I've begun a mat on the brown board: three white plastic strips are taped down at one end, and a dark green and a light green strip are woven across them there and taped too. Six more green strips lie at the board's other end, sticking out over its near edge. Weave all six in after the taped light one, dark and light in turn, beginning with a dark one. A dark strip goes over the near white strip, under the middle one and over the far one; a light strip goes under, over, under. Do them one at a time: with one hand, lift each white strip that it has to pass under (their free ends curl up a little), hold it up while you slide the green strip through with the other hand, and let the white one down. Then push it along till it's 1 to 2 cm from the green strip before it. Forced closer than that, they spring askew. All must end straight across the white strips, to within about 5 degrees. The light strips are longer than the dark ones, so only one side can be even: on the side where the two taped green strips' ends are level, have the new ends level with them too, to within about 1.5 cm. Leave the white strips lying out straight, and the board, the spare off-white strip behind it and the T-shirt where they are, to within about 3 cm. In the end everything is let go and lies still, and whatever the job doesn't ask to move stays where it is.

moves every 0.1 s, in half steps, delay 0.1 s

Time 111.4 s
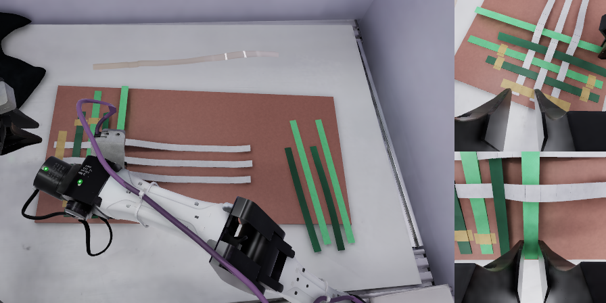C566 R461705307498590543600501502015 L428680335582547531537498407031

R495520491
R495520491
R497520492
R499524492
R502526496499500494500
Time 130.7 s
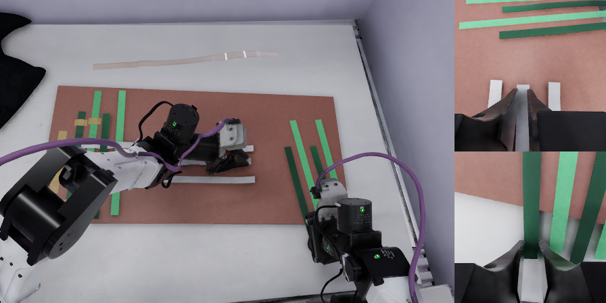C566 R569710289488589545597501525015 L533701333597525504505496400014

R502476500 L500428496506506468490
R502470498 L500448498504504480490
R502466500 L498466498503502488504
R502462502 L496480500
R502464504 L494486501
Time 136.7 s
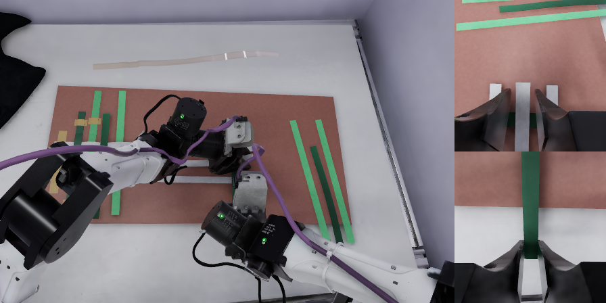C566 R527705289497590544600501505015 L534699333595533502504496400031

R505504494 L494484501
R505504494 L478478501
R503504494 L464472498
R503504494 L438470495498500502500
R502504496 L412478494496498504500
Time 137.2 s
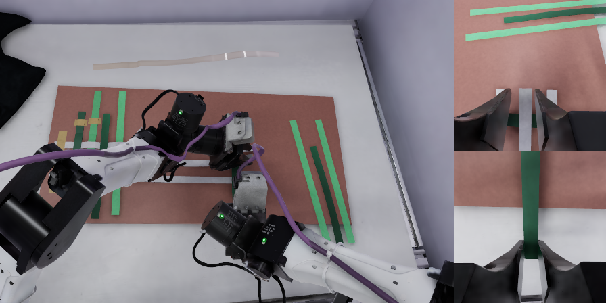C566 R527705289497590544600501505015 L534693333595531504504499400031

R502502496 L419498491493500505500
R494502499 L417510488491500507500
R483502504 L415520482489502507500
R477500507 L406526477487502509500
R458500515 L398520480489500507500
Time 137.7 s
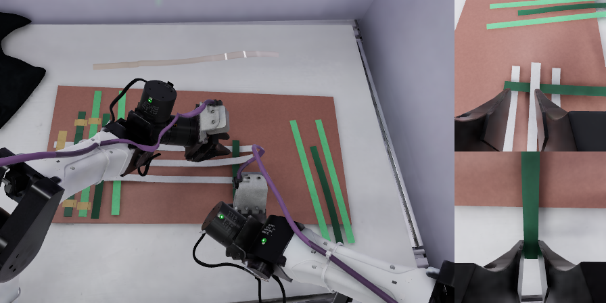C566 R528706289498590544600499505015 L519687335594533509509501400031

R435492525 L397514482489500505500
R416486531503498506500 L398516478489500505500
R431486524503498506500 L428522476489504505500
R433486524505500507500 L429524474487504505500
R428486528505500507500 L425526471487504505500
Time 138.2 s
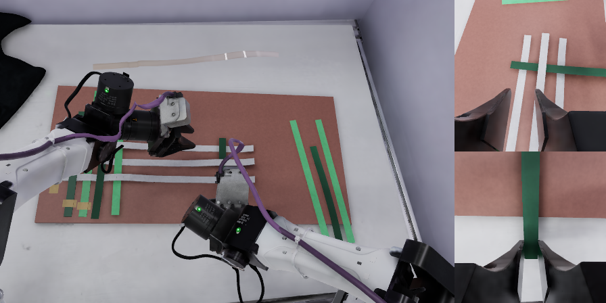C566 R520707292500591542600497506015 L502684337592536514515502401031

R413486536505500507500 L409524469485502504500
R432488530506500505500 L427524473486502502500
R437490527 L429520474488502503500
R435488527 L427524467486504502500
R418488533 L411526466484502502500
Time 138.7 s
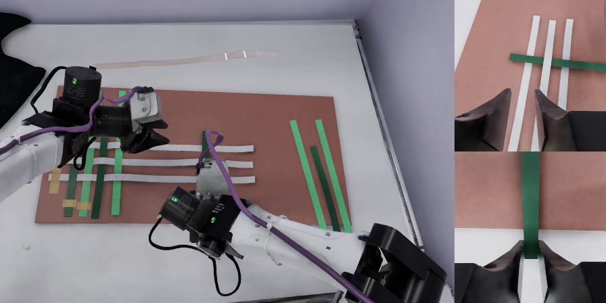C566 R510707296498591542600499506015 L489682338590539518518503402031

R435488527 L429524470484502500500
R439492521 L431524468484504500500
R440492515 L434524462484506500500
R421492519 L420520465484504500500
R436492517 L435512472486502496500
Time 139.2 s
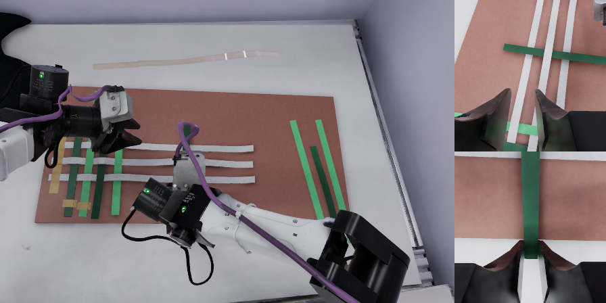C566 R498707299498591542600500506015 L474683337588543520521502402031

R440494511 L436504477489502495500
R441492509502502500500 L438498477491504495500
R424492511 L426494479491502495500
R441494509 L442496481491502493500
R449496506 L442498477489502493500
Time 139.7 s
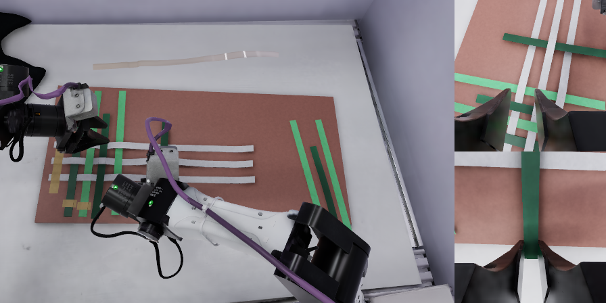C566 R486707301497590542600501506015 L458682338585547524526502403031

R453496507 L445500474487504492500
R438494513 L428498478487502492500
R433496521502500500500 L418502480487498490500
R445498524 L426512477483500490500
R457496523 L449524472479502488500
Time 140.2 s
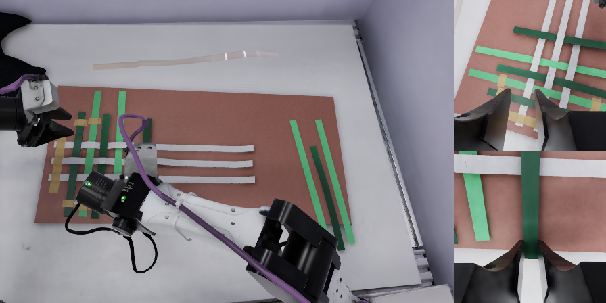C566 R476707303497591542600501506015 L442677339582550529529508405031

R467496526 L469524472480504486500
R470494531 L483524476482502486500
R472494533 L488522479484502484500
R479496526 L496522483484500484500
R484496520 L502522486484500484500
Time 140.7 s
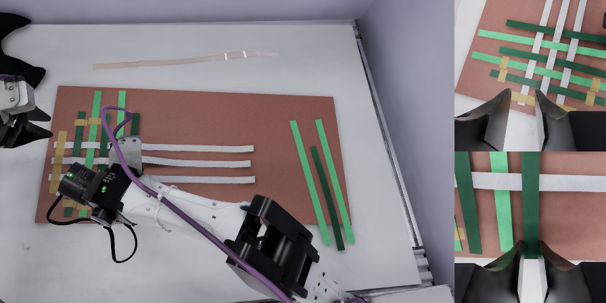C566 R470707306497591542600500506015 L434677337581552528528507404031

R484496518 L507522489484498484500
R483494510 L509522489484498484500
R486496502 L509522491484498484500
R491494495 L509522491484498484500
R492494497 L507520491486498484500
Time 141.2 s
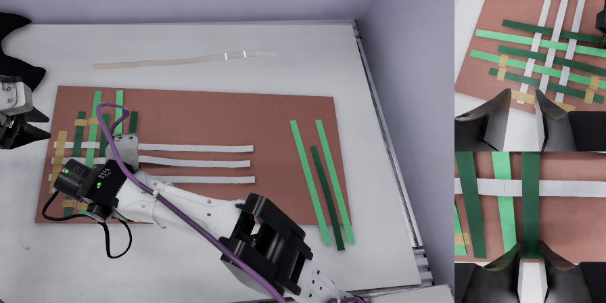C566 R469708307498591541600500506015 L433678336582551527528505404031

R494494495 L507512493489498487500
R495494493 L505502494493498491500
R495494493 L505500494496500496500
R495494493 L502502496
R495494493 L500504498
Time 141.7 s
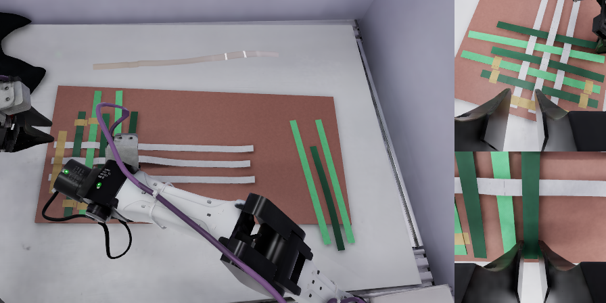C566 R469708306498591541600500506015 L434679336584548525529499404031

R496494496 L500504498
R496496496
R498496500
R500496502
R500496502
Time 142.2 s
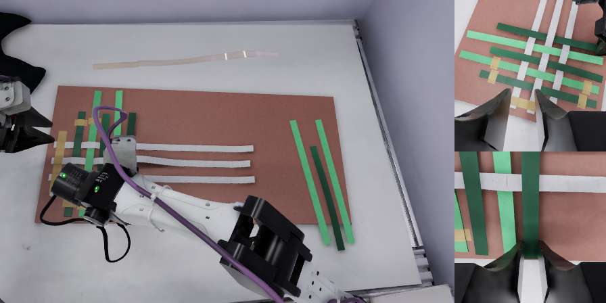C566 R468708305498591542600499506015 L434679335585547524529498404031

R500496502
R500496502
R500496502
R500496502
R500496502
R500496502
R500496502
R498496502
R498496502
R498496502
R498496502
R498496502
R498496502
R498496502
R498496500
R498496500
R498496502
R498496502
R498496502
R498496500
R498496500
R498496502
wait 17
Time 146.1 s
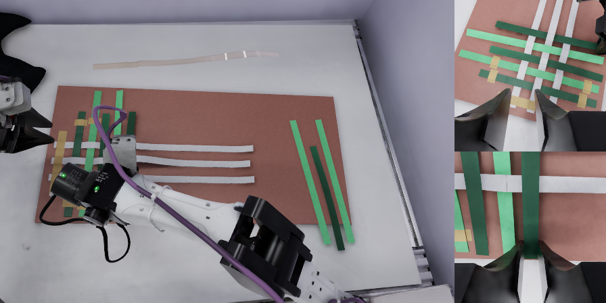C566 R468707306498590543600499506015 L434680335584548524529498404031

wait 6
R500500498500500500514
R500500498500500500512
R500500498500500500509
hold
R502498498
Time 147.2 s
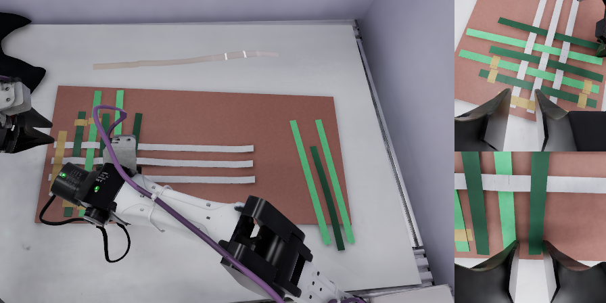C566 R468707306498590543600500506027 L434680335584548524529498404031

R503496494
R501486490
R502480484
R503472476 L512500499
R504466468 L525502497
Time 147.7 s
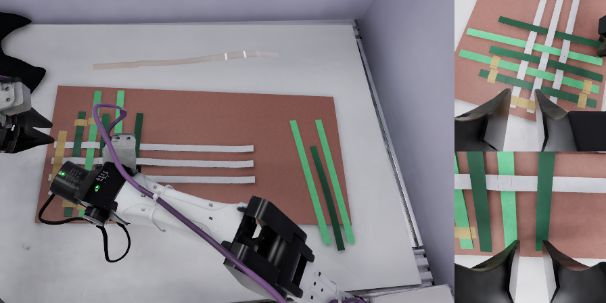C566 R467705306497590543600501506026 L434680335584548524529498404031

R518466468 L551506494500504500500
R531470471 L575502493502506500500
R535482478 L563494499506504501500
R556500482497500492500 L564494503506502503500
R568516484497498490500 L564496507506500503500
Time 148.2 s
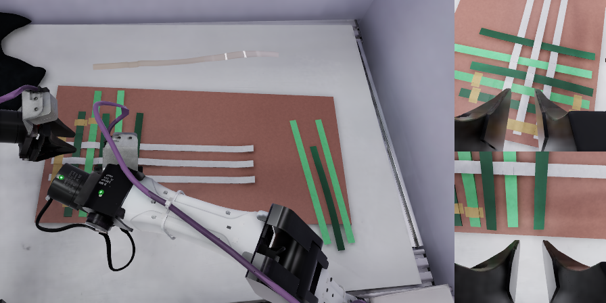C566 R469695302493590544600504507026 L446683332586548519524495403031

R582524485497498490500 L576502505506502503500
R557520490499498494500 L562498507
R559512499 L561496509506500501500
R566512504500494498500 L563496511506498501500
R591520498499494494500 L576500507506500503500
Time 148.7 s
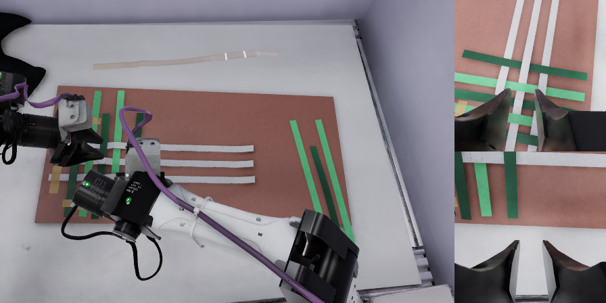C566 R480694299495590544600502507026 L459685330586549515520494402031

R568518500499494494500 L563494509508500503500
R564516499498492496500 L565492513508500501500
R569520498498492496500 L565494513508498501500
R593528493497490494500 L577496511508500501500
R573522494495492493500 L563494509508500501500
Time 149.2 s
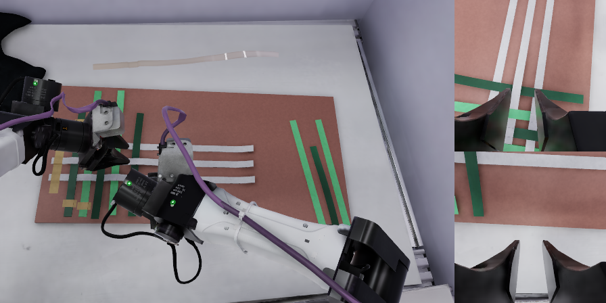C566 R495693299495589545600502508026 L472687328586550512517494402031

R567518496496492498500 L565496512508500499500
R565520493494490497500 L567502512506498499500
R590532486493490493500 L579508511506498501500
R570528488493490493500 L568508508
R567524492494490495500 L569514510504500500500
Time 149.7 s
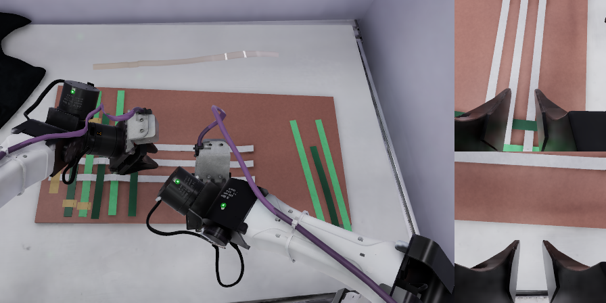C566 R511691299494589546600502508026 L487686325586550509512496401031

R570528490494488495500 L569516516504498500500
R588536486493488493500 L583516518504500500500
R570532488493490493500 L570508518
R566530489493490495500 L576496523508500499500
R566536487493488493500 L579490529510498497500
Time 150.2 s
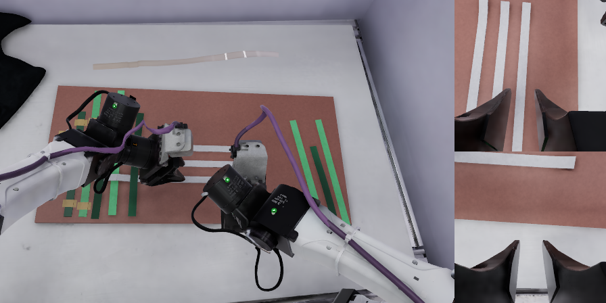C566 R525690300493588548600503509026 L500692321585552503508493401031

R586544484491488493500 L593492529510498497500
R568538486491490493500 L578494525510498497500
R564536487491488495500 L578498521508500497500
R564538487491484495500 L578496525509498495500
R582546483489484493500 L591496529511498495500
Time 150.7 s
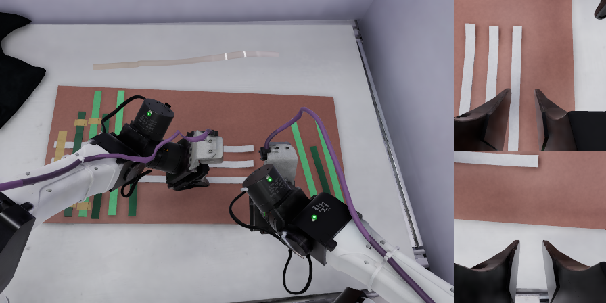C566 R538691299493587548599503510026 L512693320585553500505493400031

R564540485491486495500 L573494527511498495500
R558536485491484495500 L574498521509500495500
R560540485490482497500 L571500526509498495500
R570544484488484497500 L575502531511496495500
R580542485490484497500 L571512528511496495500
